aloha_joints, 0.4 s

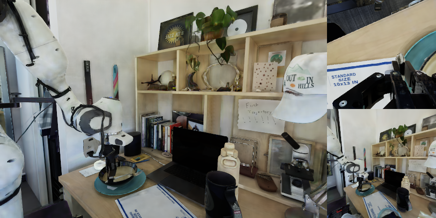R joints 13 -18 0 -166 5 148 21, 330 83 117, -3 6 -100, 26 96 5, 15. Camera 73 -536 498, 67 74 -12, 74 -67 1
[0.222, -0.313, -0.005, -2.896, 0.095, 2.583, 0.375, 0.16]

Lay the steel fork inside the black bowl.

[0.313, -0.177, 0.027, -2.737, 0.111, 2.486, 0.245, 0.00]
